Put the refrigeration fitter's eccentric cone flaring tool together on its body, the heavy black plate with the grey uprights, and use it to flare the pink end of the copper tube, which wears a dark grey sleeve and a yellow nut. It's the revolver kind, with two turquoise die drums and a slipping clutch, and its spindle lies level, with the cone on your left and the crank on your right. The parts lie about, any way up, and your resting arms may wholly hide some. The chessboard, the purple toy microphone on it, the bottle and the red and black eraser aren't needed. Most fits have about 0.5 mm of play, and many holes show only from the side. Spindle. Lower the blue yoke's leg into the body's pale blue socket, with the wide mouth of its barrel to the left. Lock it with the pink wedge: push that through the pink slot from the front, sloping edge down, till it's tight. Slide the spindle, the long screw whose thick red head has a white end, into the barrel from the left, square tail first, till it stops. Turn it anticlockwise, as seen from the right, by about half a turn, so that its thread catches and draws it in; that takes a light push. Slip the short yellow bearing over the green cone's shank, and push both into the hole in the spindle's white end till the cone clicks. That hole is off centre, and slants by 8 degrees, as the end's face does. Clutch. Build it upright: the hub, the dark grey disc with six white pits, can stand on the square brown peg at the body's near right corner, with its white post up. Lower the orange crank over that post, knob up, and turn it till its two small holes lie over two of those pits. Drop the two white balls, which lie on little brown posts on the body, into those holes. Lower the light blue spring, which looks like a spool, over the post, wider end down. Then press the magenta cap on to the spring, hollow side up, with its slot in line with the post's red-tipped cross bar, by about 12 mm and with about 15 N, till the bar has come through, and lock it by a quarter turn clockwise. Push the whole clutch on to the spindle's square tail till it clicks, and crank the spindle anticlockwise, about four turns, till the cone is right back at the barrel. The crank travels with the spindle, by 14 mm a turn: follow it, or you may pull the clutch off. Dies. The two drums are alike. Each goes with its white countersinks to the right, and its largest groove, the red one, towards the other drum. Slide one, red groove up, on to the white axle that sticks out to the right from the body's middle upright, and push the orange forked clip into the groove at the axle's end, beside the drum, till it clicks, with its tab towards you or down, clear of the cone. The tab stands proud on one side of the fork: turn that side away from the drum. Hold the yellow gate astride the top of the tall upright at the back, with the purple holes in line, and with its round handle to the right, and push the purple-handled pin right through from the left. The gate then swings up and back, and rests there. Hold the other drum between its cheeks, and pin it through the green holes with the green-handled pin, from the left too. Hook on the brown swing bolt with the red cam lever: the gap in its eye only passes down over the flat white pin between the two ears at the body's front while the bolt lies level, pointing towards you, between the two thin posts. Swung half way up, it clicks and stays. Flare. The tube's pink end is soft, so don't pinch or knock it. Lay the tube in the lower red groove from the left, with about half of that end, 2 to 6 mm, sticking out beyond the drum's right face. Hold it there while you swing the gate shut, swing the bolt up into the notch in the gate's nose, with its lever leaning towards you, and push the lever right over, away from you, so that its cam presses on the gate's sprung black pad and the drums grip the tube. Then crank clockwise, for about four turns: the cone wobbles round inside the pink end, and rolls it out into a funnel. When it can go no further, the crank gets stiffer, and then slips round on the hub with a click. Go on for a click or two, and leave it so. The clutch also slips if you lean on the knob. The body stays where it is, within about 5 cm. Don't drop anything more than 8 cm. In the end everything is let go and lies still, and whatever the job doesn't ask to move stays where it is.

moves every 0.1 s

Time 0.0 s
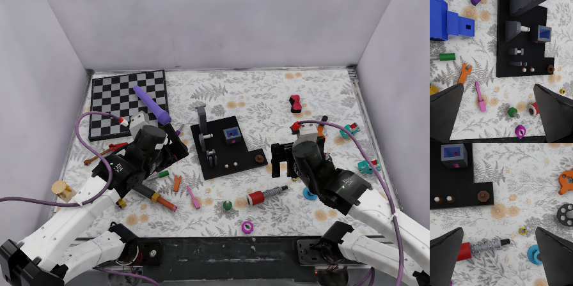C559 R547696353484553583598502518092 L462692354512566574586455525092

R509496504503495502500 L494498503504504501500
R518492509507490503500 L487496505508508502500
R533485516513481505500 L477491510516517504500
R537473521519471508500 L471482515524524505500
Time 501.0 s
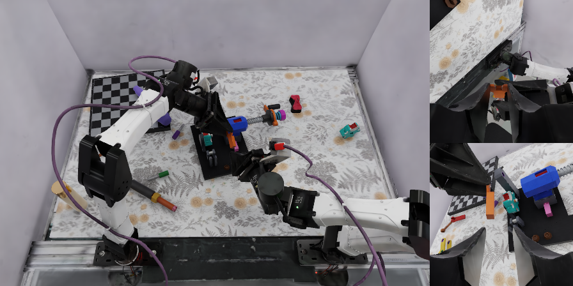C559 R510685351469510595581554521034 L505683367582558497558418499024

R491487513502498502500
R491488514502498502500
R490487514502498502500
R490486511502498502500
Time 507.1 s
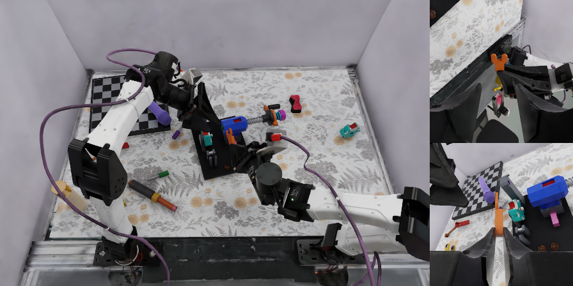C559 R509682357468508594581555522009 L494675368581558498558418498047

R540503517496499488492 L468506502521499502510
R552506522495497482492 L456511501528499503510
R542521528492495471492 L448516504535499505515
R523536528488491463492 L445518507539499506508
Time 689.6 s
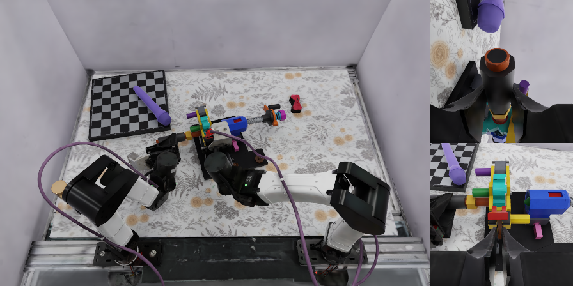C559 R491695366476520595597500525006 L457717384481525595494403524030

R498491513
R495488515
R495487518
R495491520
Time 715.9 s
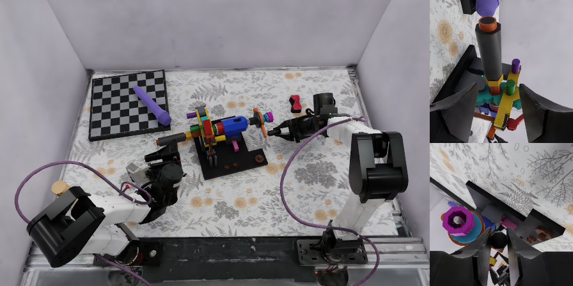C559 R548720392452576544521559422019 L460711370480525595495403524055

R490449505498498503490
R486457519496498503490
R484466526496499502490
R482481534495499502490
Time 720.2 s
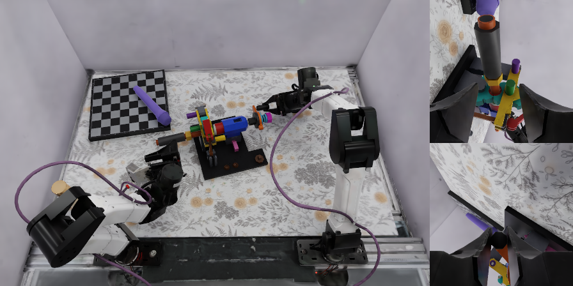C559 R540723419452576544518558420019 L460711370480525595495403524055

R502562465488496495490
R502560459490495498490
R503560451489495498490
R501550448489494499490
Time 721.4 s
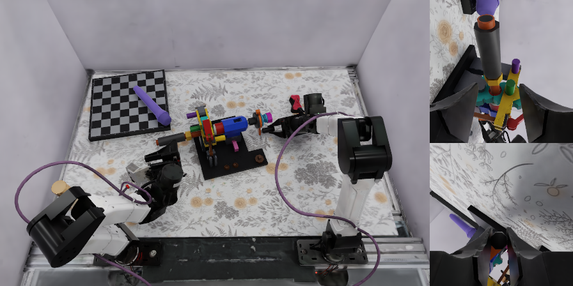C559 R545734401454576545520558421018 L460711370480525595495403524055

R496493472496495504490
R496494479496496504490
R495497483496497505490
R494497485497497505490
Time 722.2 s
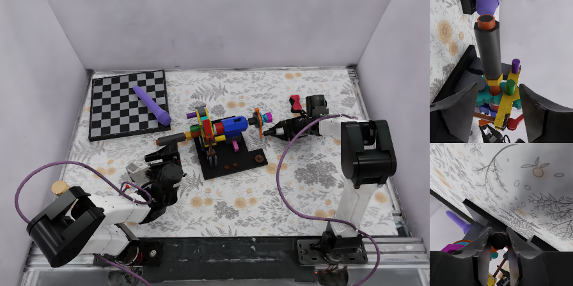C559 R546732398453577544521558421018 L460711370480525595495403524055

R494499488497497504490
R494500491497497503490
R495501494498498502490
R496502496
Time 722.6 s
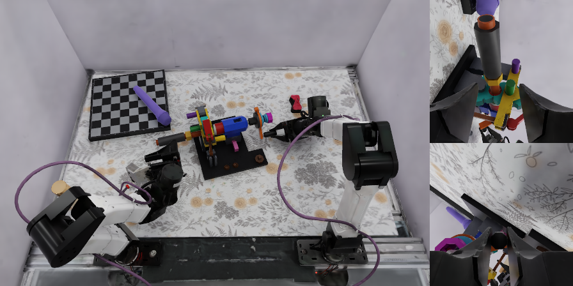C559 R546731396451576542520557420018 L460711370480525595495403524055

R496502497
R496502497
R496502497
R496502497
R496502497
R497502498
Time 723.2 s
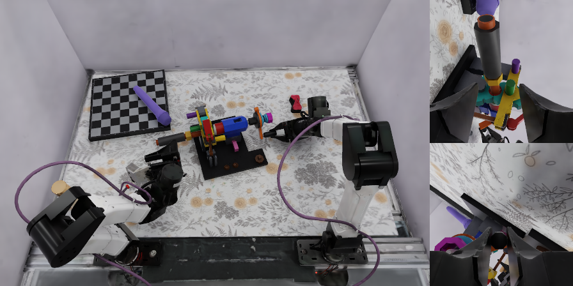C559 R546731396450576542519557420018 L460711370480525595495403524055

R497502498
R498502498
R498502498
R499502499
R500502499
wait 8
R500502498
R500503497499499499490
R501503497
R501503498
R501503497
R500503497
R500503497499499499525
R501503498499499499525
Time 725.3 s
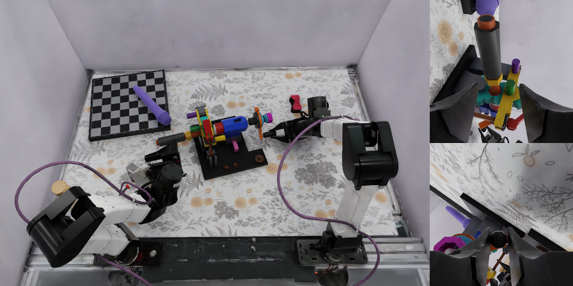C559 R546731395450576542520557420020 L460711370480525595495403524055

R501503498499500500521
R500499503
R500498505
R499497506
R500497506
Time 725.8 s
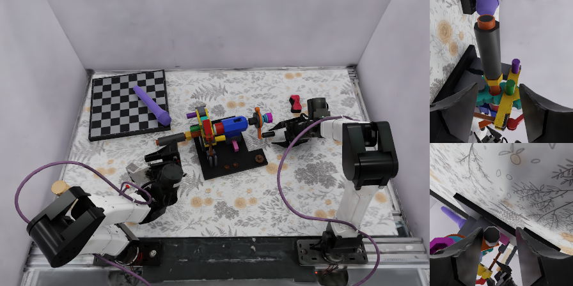C559 R546733393450577539522555419042 L460711370480525595495403524055

R507497508
R513497509
R516497509
R517495509
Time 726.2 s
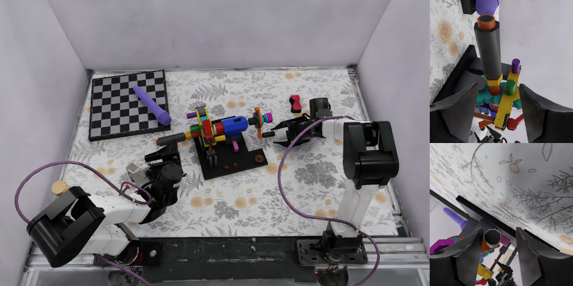C559 R548733394450577540520555419042 L460711370480525595495403524055

R515493509
R510490509
R508490509
R509491508
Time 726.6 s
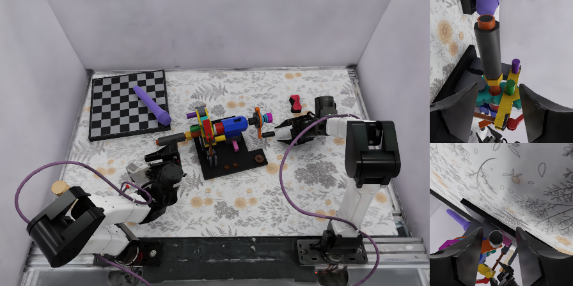C559 R552732396451577541520556419042 L460711370480525595495403524055

R510491508
R509492507
R505493506
R502494504
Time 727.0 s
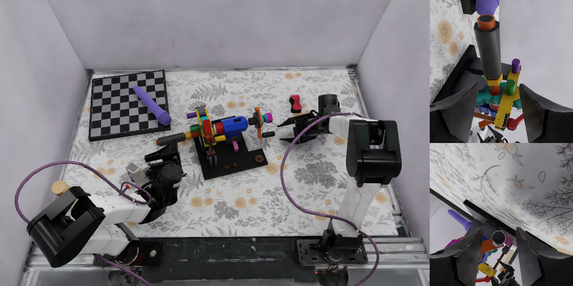C559 R554732397451577541520556419042 L460711370480525595495403524055

R501494504
R501494504
R501494504
R501494504
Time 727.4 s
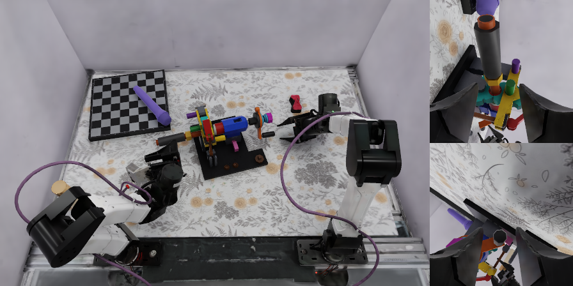C559 R554731397450576541520556420042 L460711370480525595495403524055

R502497503
R501499501
hold
hold
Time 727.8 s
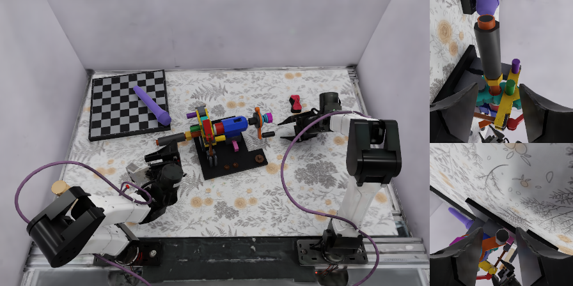C559 R554730398450576541520556420042 L460711370480525595495403524055

hold
hold
R498496504501501497485
R495492508501503495485
R494485516503506491462
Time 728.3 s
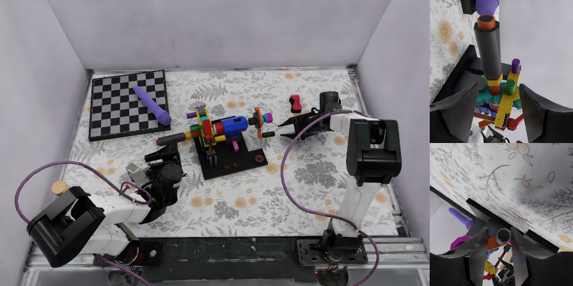C559 R554730399451577541521556420022 L460711370480525595495403524055

R494479524504510487472
R491477524504511486483
R491475524504512486500
R494480516503511489500
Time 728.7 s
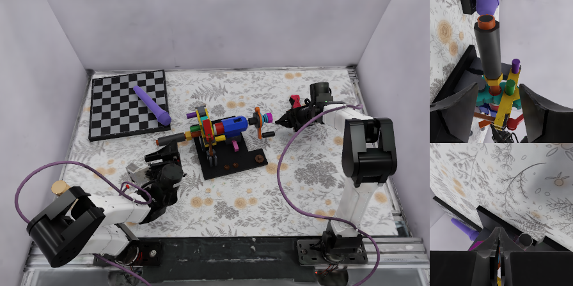C559 R551726405461580546523556421000 L460711370480525595495403524055

R496484509503510492500
R496487504502508494500
R494486502503506496500
R495485502503505497500
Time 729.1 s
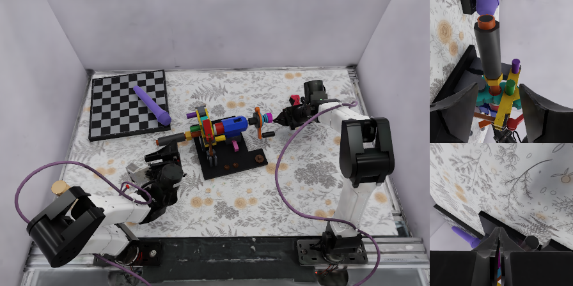C559 R549726406467582546522554419000 L460711370480525595495403524055

R496483503504504498500
R499484503504504498500
R499484503504504498500
R499483503504504498500
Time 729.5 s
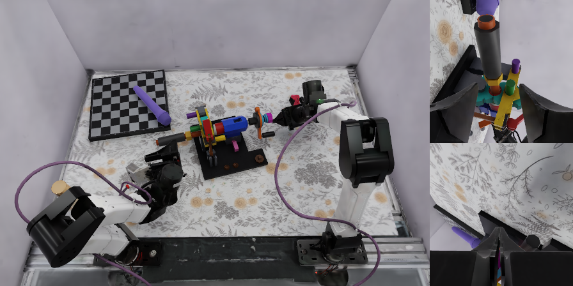C559 R549726406468583546522554419000 L460711370480525595495403524055

R499483503504503498500
R498485502504503499500
R499491502503502499500
hold
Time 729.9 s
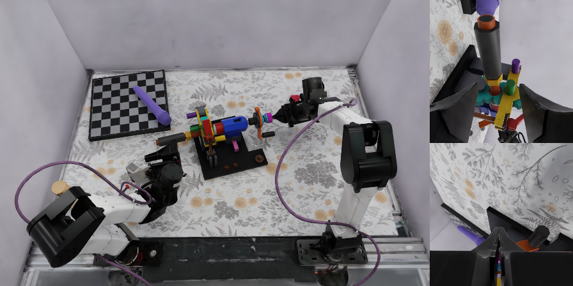C559 R548721407469581550521557420000 L460711370480525595495403524055

R501504500
R501505500
R500505500
R500505499
R500505499
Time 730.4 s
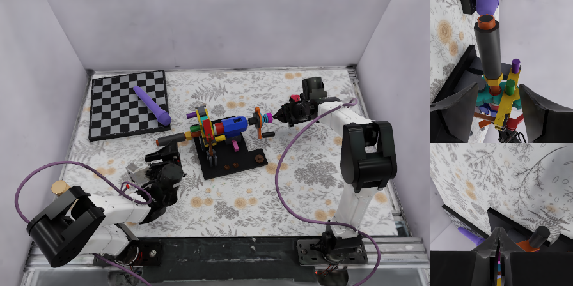C559 R548721407470581551520557420000 L460711370480525595495403524055

R500505499
R500505499
R500505498
R500505498
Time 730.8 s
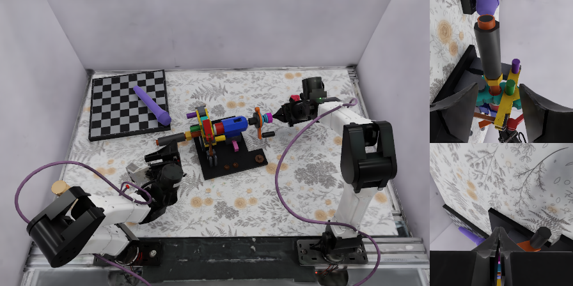C559 R548721407470581551520558421000 L460711370480525595495403524055

R500505498
R500504499
R500503499
R500503499
R498504499
R496504499
R495503498
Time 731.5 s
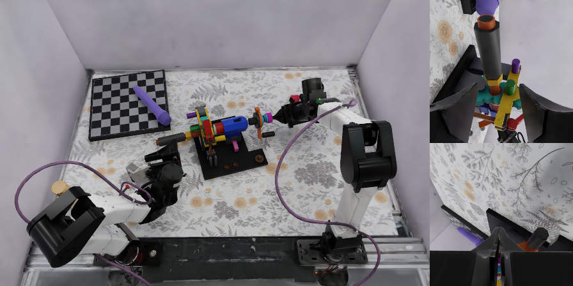C559 R548722407470581550520557420000 L460711370480525595495403524055

R493502498
R489501497499498501500
R487499496499498503500
R484497495499496504500
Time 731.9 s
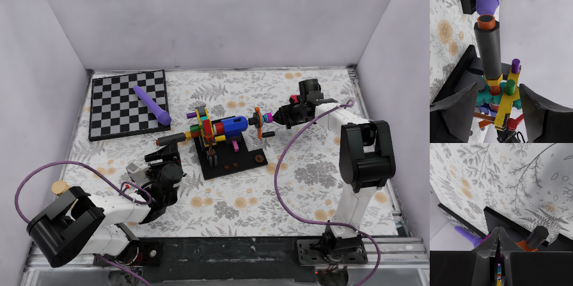C559 R546722406470581550521557420000 L460711370480525595495403524055

R481497494499495506500
R476496492499494506500
R471496490498493507500
R472496489498493507500
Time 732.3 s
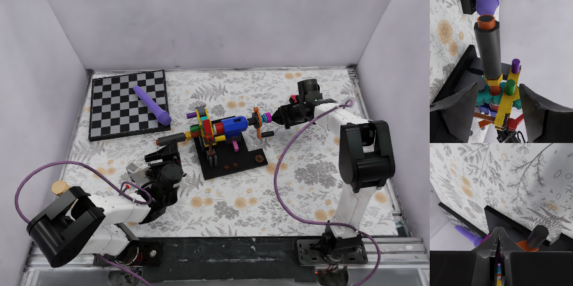C559 R545722406469581550521557421000 L460711370480525595495403524055

R475496490498494507500
R481497491498495505500
R486497493499496504500
R489498495499497503500
R492498496499497503500
R492498496499497503500
R494498497499498502500
R497498498499499501500
R500499499499500500500
R503499500500501500500
R503499501
R503499500
R503499501
R502499500
R502499500
R502499500
R502499500
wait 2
R509497502500500499514
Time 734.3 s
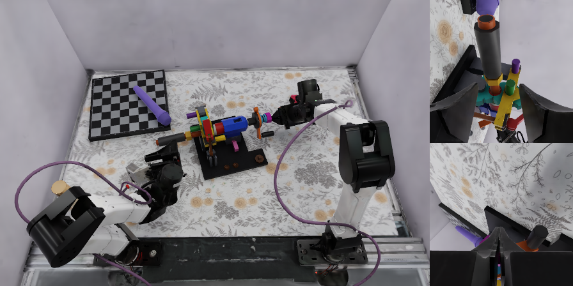C559 R545722406470581550521557420000 L460711370480525595495403524055

R517496503500500499509
R525484499500500500540
R531473494500499500540
R527465491501498500540
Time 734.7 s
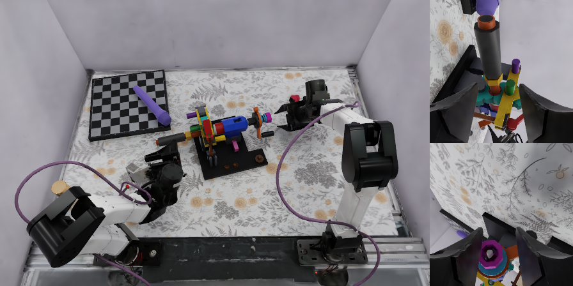C559 R551723405472583549519554418042 L460711370480525595495403524055

R520456491503497500528
R509459496505496500519
R502467500505496501510
R500477501503496501500
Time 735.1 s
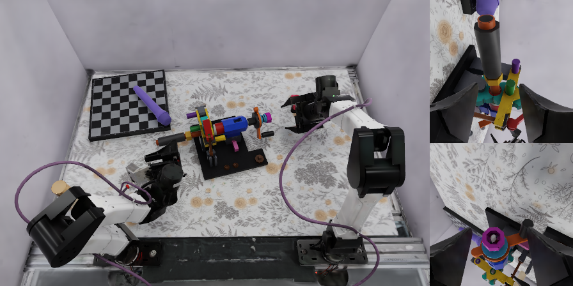C559 R556717403472583549519554418070 L460711370480525595495403524055

R500482501503497501500
R500481502503497501500
R500481504504498501500
R500482504504498501500
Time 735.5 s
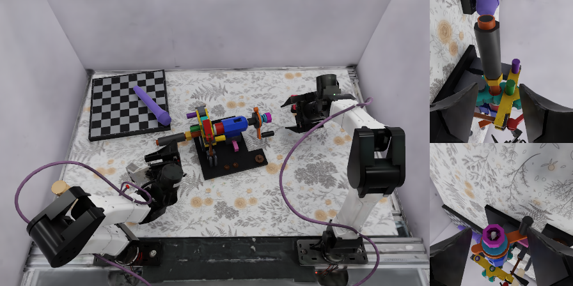C559 R556716403471583548520554418070 L460711370480525595495403524055

R500486503503499500500
R500492500
R500496500
hold
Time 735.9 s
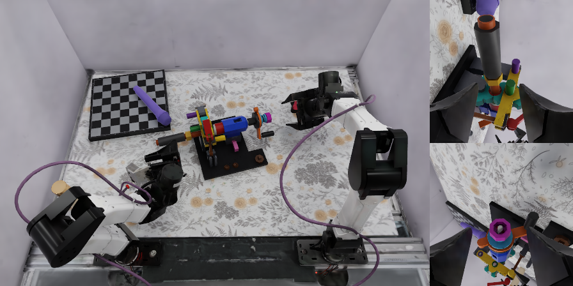C559 R556712403470581550521556420070 L460711370480525595495403524055

hold
hold
hold
R493493496501499500492
R486485492503498499492
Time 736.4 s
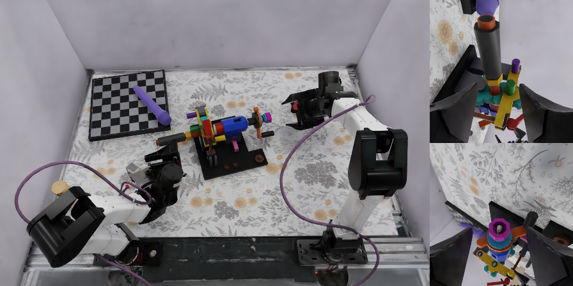C559 R556712403470581550521556420066 L460711370480525595495403524055

R471475480506495498474
R459468471508494496480
R446481460509492495465
R443500454508493493478
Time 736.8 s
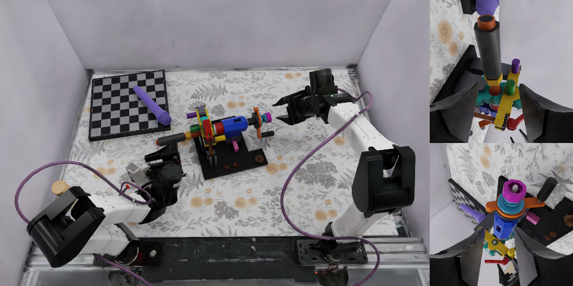C559 R546699397466576556528565429037 L460711370480525595495403524055

R448529457507495493469
R453544465508497493483
R459554475509499494484
R463556481511500495500
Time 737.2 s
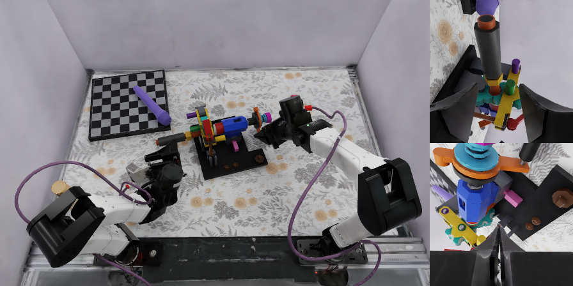C559 R527711379465576555543565437000 L460711370480525595495403524055

R466555487513501497500
R468556491513502498500
R476552499511503499500
R482546504509504499500
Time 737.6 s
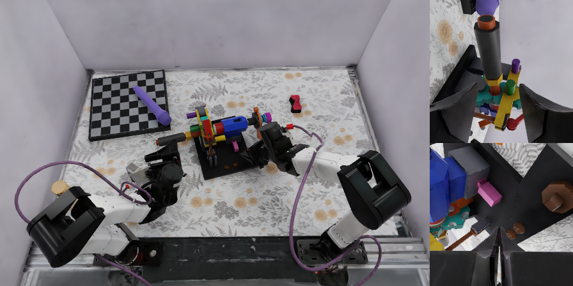C559 R517727373465573559548568445000 L460711370480525595495403524055

R491531515508505501500
R494522521507505501500
R498516516505505501500
R500512511503505500500
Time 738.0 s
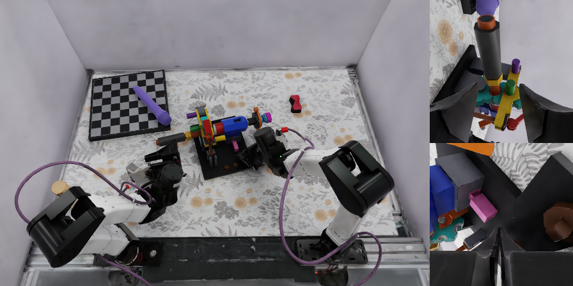C559 R515733376465570562547571447000 L460711370480525595495403524055

R500507507503504500500
R501506505502504500500
R502507504501504499500
R502508503501504499500
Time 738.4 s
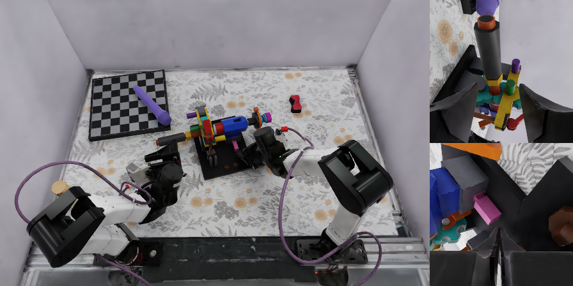C559 R514732377465569564546572448000 L460711370480525595495403524055

R502509502500503499500
R502507502
R502505499
R501502498
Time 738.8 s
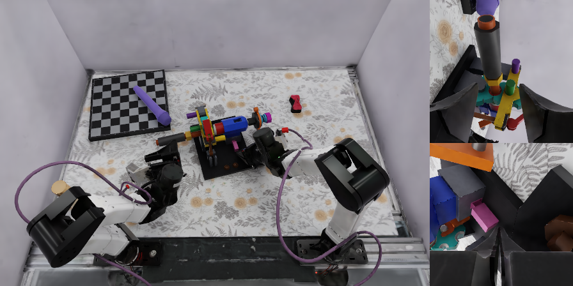C559 R515734379467568565545572447000 L460711370480525595495403524055

R501502498
R501502497
R501502497
R501502497
R501502497
R501502497
R500502498
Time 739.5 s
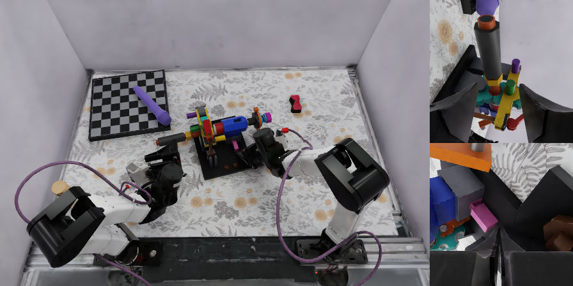C559 R515734379467568565545572447000 L460711370480525595495403524055

R500501498
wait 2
R498500501
R496499503
R497496508501500501500
R497493512502502501500
R497490517504503502500
R496487521505503502500
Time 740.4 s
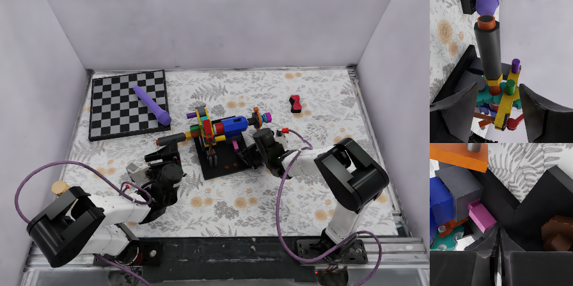C559 R515735378468569565545571447000 L460711370480525595495403524055

R495486524505503502500
R493486526505502502500
R494488523505502502500
R495487522505502502500
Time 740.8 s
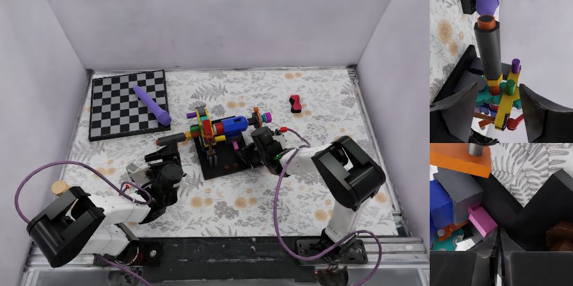C559 R515736380468570564546571446000 L460711370480525595495403524055

R495484517506502503500
R495485512506502503500
R495485509505501503500
R496485509505501503500
R497487508505501503500
R497489506504500502500
R497491503503499502500
R497493501
R497494500502499502500
R497494500
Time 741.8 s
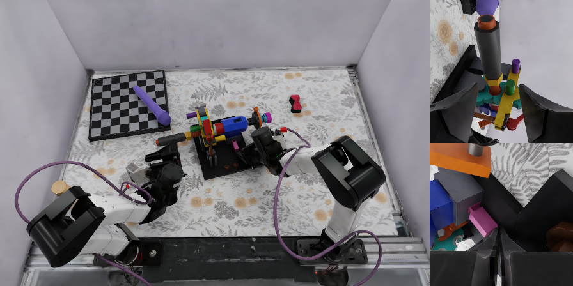C559 R515736380468569564545571446000 L460711370480525595495403524055

R497494500
R497494500
R497494500
R498494500
R497494500
R497494500
R497495501
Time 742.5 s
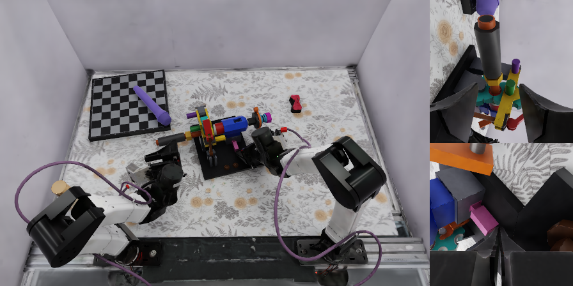C559 R514735379467569565545572447000 L460711370480525595495403524055

R498496501
R499498501
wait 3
R503494494
R506489488
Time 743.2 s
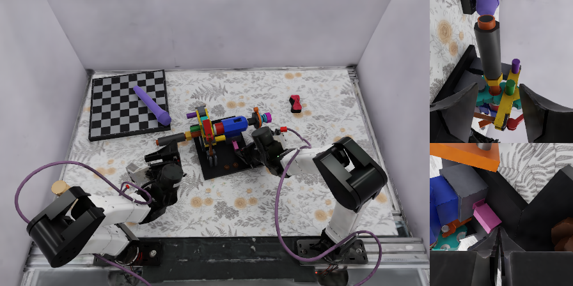C559 R514733379466568565545573448000 L460711370480525595495403524055

R517478483500500499514
R526471481499501499513
R536471481497501497540
R542475481495500496540
